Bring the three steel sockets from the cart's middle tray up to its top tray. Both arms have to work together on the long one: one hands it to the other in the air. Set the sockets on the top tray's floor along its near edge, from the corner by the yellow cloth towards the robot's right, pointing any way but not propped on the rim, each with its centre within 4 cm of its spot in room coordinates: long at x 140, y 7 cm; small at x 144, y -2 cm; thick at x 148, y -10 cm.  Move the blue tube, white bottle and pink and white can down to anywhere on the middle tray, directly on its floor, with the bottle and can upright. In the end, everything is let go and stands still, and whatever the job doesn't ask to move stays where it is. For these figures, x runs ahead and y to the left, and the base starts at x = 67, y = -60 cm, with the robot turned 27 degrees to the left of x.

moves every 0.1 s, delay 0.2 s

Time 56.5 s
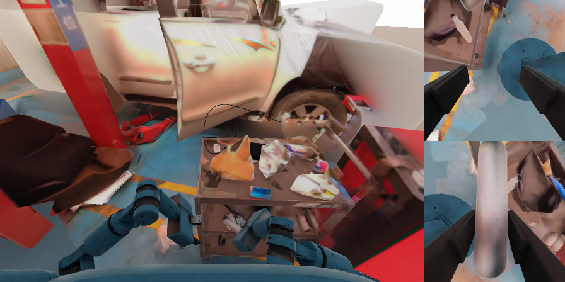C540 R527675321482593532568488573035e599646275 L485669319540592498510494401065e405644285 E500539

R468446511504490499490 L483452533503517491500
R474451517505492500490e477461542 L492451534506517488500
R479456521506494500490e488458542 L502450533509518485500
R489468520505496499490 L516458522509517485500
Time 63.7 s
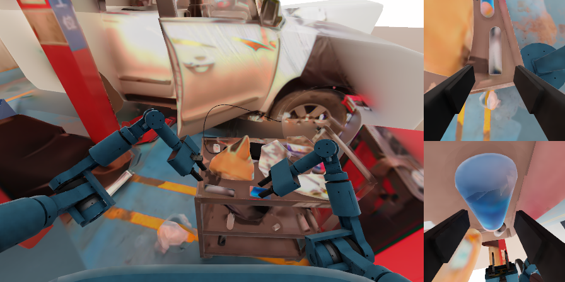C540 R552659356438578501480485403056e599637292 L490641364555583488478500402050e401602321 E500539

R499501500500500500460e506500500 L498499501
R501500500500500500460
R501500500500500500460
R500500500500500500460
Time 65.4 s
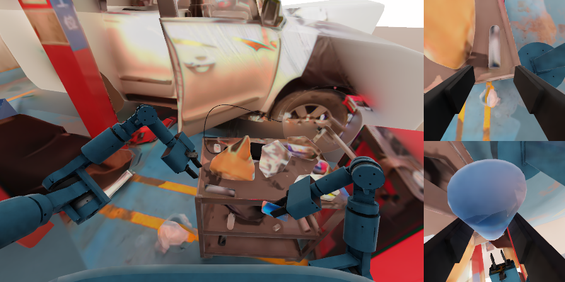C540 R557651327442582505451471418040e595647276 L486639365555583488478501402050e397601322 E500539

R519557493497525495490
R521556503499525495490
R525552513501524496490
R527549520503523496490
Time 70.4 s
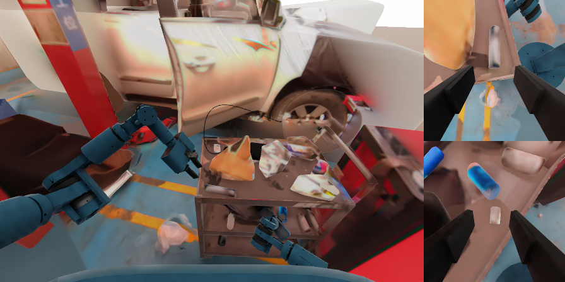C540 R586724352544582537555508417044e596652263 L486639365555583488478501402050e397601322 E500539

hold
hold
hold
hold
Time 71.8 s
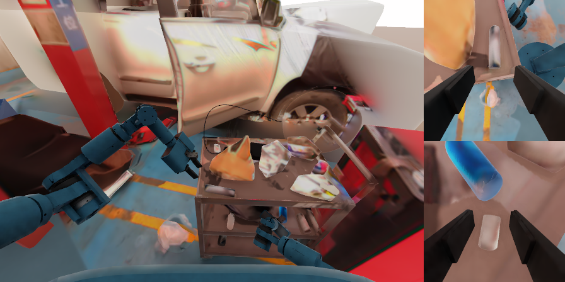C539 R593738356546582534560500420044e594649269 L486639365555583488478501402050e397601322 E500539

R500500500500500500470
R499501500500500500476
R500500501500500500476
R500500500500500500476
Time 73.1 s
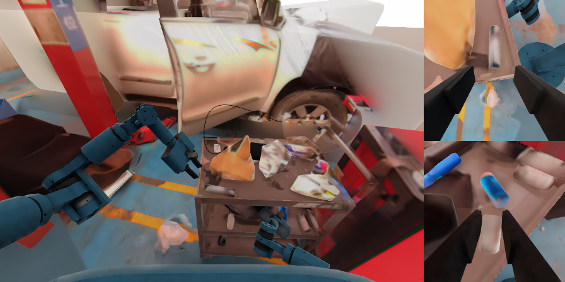C540 R586720355545574550568508427024e600652261 L486639365555583488478501402050e397601322 E500539

R469466462497491497490
R467464465496492498490
R466461469495493499490
R467457475495493499490e475501493
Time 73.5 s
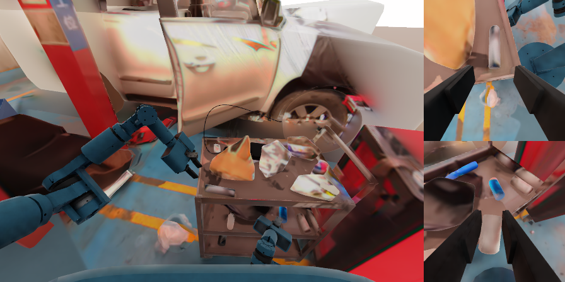C540 R576705342543571556578502437024e601654251 L486639365555583488478501402050e397601322 E500539

R467454479496493500490e472499499
R469451485496493501490
R471447492496492500490
R475444500498492500490
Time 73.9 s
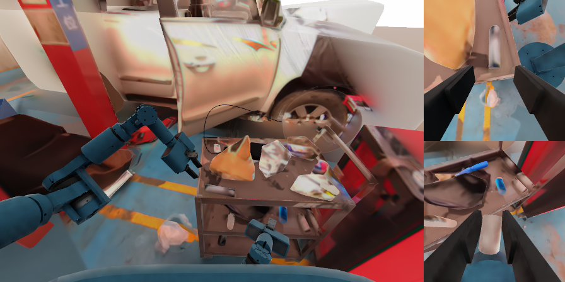C540 R561684329538575554585494448024e590654250 L486639365555583488478501402050e397601322 E500539

R477443506499492501490
R481444515499492503490
R483445524500491504490e481478548
R485454536500491504490e490475552
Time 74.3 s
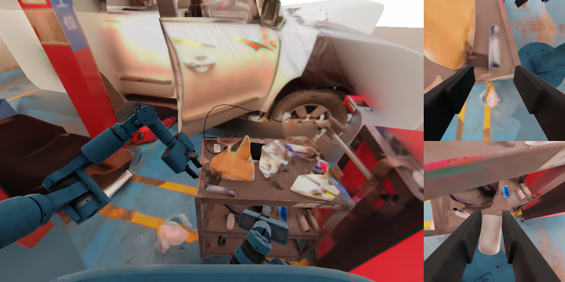C540 R550660329531577556591492460024e578649262 L486639365555583488478501402050e397601322 E500539

R486462547500491504490
R485483551499492504490
R483502553498493504490
R488523535497496503490e518493518
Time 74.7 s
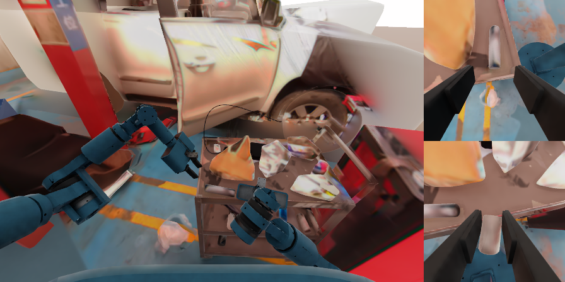C540 R543643345518580558596497474024e574640280 L486639365555583488478501402050e397601322 E500539

R491538518497497502490e523502506
R497538508
R501533502
R500523500
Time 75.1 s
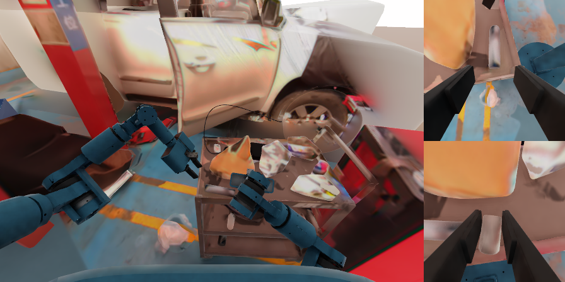C540 R537653359510582556598501481024e579638286 L486639365555583488478501402050e397601322 E500539

R501514499e511500503
R500506500500500500519e511496508
R502500501500500499519
R501500500500500499513
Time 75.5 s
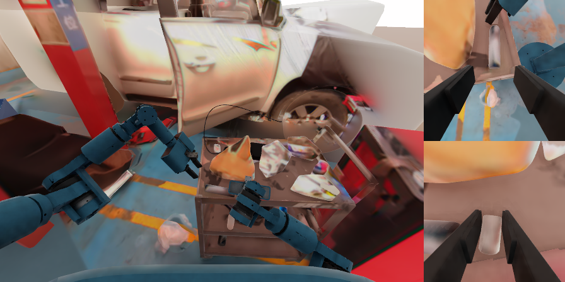C540 R537663359510583555598501481027e583640284 L486639365555583488478501402050e397601322 E500539

hold
hold
hold
R500489498
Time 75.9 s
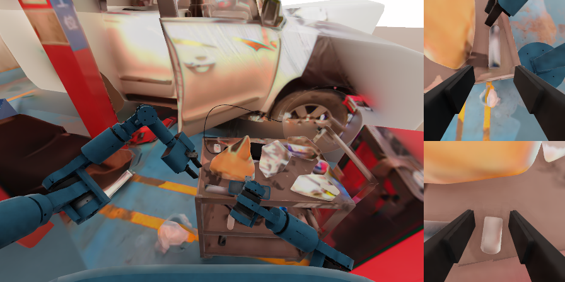C540 R537662359510583555598500481042e584639285 L486639365555583488478501402050e397601322 E500539

R500479495
R507468496500502501500
R514461498500504501500
R528461503500508500500e507482525
R542464506500512500500e515481526
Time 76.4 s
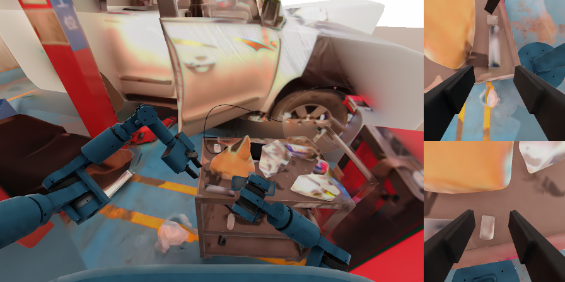C540 R539654357512583555598500480042e582637288 L486639365555583488478501402050e397601322 E500539

R551470508501514500511
R553477507500515500511
R555482507499516500512
R556485508499517501509
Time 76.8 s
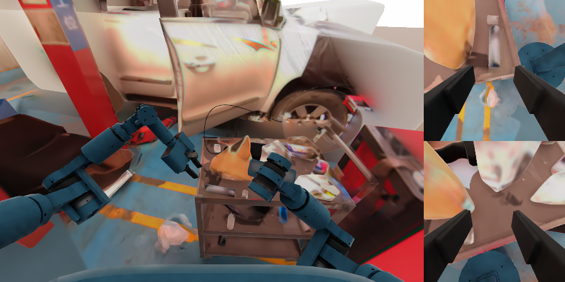C540 R558638359522583551592500461051e587630298 L486639365555583488478501402050e397601322 E500539

R557487508499518501511
R558488509499519500508
R557492513498520500500
R556495517498520501500
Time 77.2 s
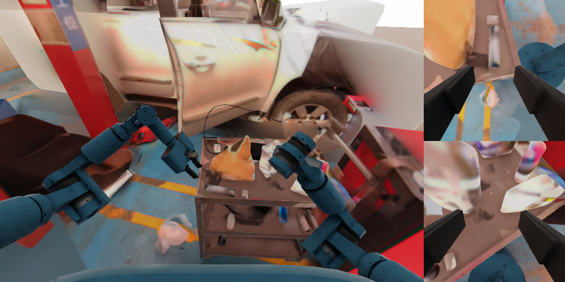C540 R583632362533585542579499438069e596626303 L486639365555583488478501402050e397601322 E500539

R553500523499521502500
R551505528499522502500
R543512526499521502500
R536518524500519502500
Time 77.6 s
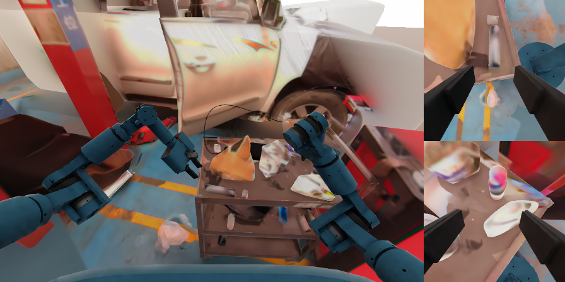C540 R607631371543586527555499417070e604620308 L486639365555583488478501402050e397601322 E500539

R524516517500513501500
R515512511500509501500
R507506505500505501500
R502501500
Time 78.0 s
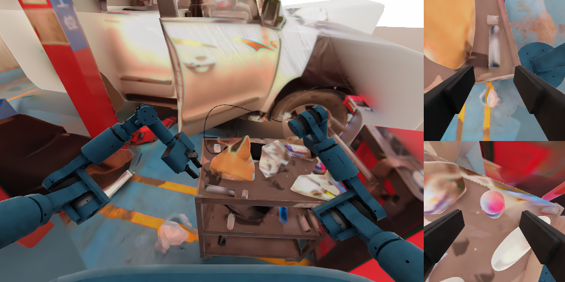C540 R621638380546588516533500406070e607615311 L486639365555583488478501402050e397601322 E500539

hold
hold
R507503501
R514507503500498500500
R513514502
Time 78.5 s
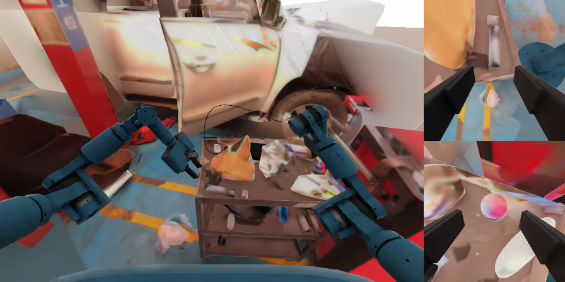C540 R622639381546588515530500405070e608615311 L486639365555583488478501402050e397601322 E500539

R510521501
R507526501
R506530501
R504524500500501499500
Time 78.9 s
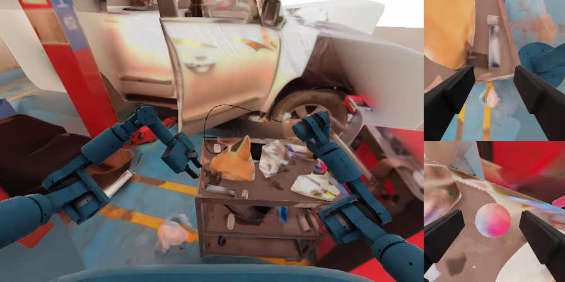C540 R627646382545588516532501405070e611618309 L486639365555583488478501402050e397601322 E500539

R503516499
R502508500499501500460
R500502500499501500460
R500500500500500500460
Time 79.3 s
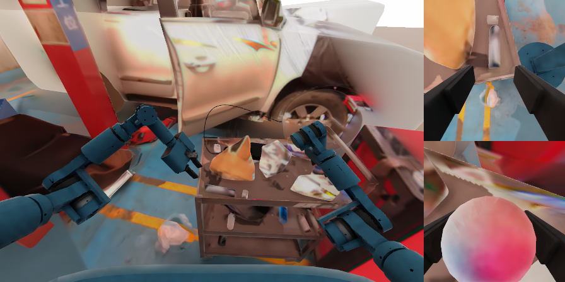C539 R629655382546588515531500405063e611621306 L486639365555583488478501402050e397601322 E500539

R501500500500500500460
R500500500500500500460
R500500500500500500460
R500486499
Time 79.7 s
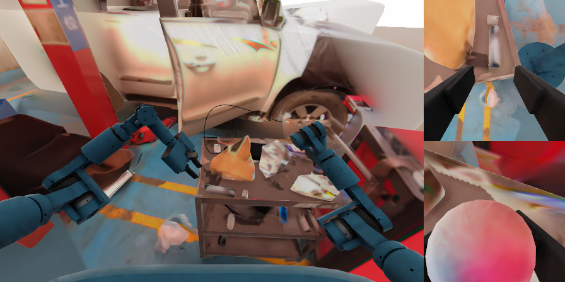C539 R629655382546588514530500405051e611621306 L486639365555583488478501402050e397601322 E500539

R499472498
R497455500501496500490
R495443501501492499490
R494440497501488499490
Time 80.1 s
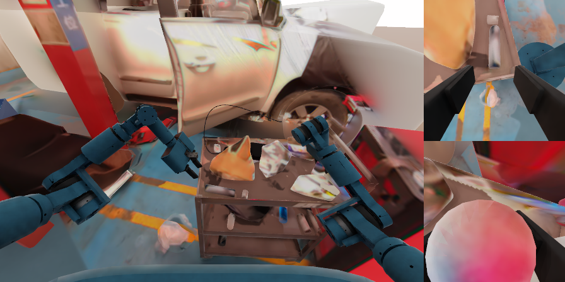C540 R628647382546588515532500405051e612618309 L486639365555583488478501402050e397601322 E500539

R493440492500486500490
R494454473501485500490
R495466456501484500490e506508494
R499489448500486500490e506521485
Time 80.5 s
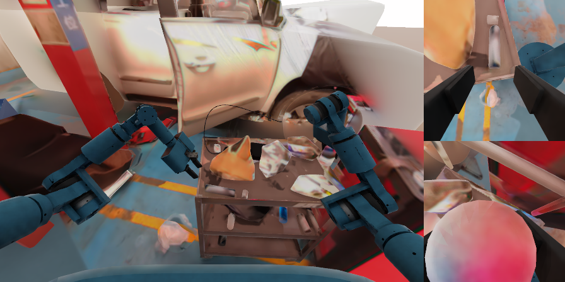C540 R625622378543587524549500413051e614611313 L486639365555583488478501402050e397601322 E500539

R502506444501488501490
R505521445501491501490
R504530449502494500490
R507537453501500500490
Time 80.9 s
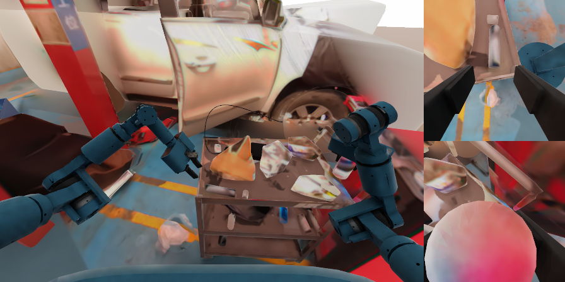C540 R625617357538587532565500424051e618617308 L486639365555583488478501402050e397601322 E500539

R511542456499505500490
R510546458497508500490e495538452
R507547460495511500490e488536451
R491551468498509501490
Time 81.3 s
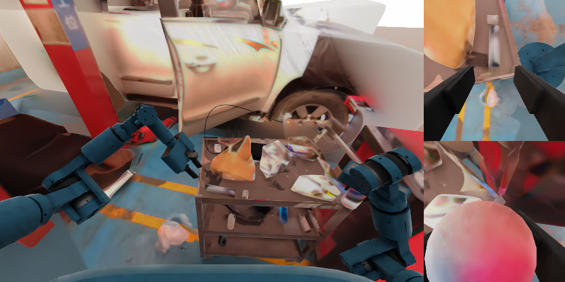C540 R628632336537587533566501425051e622634290 L486639365555583488478501402050e397601322 E500539

R479553477501505500490
R471554484500498500490
R468554490499493500490e479520442
R467553494499488500490e484515445
